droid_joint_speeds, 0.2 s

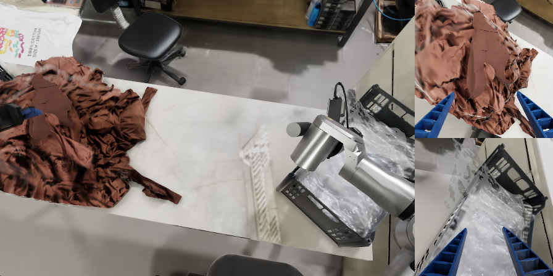R joints -106 -59 94 -89 -63 88 -34, 543 -310 202, 47 -53 -71, -12 -83 54, 57. L joints -53 112 -38 -67 -69 -73 -101, 395 605 308, 51 12 -85, 47 -87 15, 100. Camera 133 47 988, 40 7 -92, 17 -99 0

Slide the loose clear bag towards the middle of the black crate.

[0.13, -0.21, -0.17, 0.25, -0.17, -0.29, 0.12, 0.30, 0.00, 0.00, 0.00, 0.00, 0.00, 0.00, 0.00, 0.00]
